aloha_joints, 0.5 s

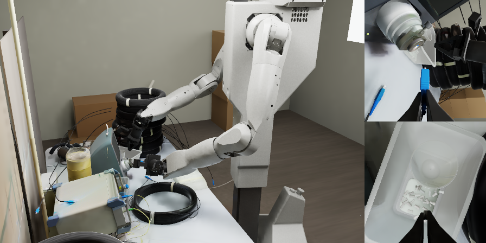R joints -23 -28 44 70 -79 -35 -46, 626 -231 98, 39 -11 -91, -20 -98 4, 4. L joints 16 28 -55 -68 92 14 26, 529 -6 119, 47 -85 -25, -17 -36 92, 6. Torso joints -100. Base. Camera 446 1632 935, -6 -94 -34, -100 6 0
[0.282, 0.492, -0.967, -1.180, 1.602, 0.251, 0.450, 0.06, -0.395, -0.491, 0.771, 1.226, -1.383, -0.617, -0.808, 0.05, -0.100, 0.000, 0.000, 0.000]

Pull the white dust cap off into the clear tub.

[0.174, 0.433, -0.854, -1.285, 1.832, 0.206, 0.203, 0.00, -0.407, -0.470, 0.798, 1.145, -1.349, -0.583, -0.744, 0.00, -0.100, 0.000, 0.000, 0.000]
